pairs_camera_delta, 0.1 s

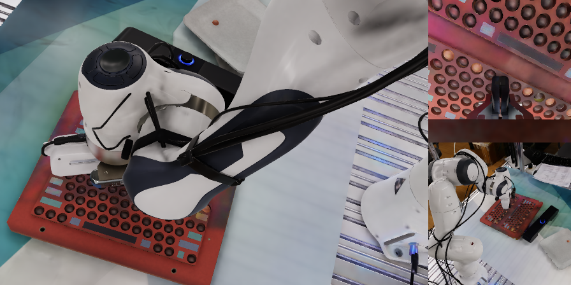R -169 66 739, -19 47 86, 96 -9 26, 0. Camera 733, 18 -47 -87

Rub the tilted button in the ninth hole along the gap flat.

position x=+6 y=-6 z=-13 rotation rx=+0.0 ry=+0.3 rz=+0.0
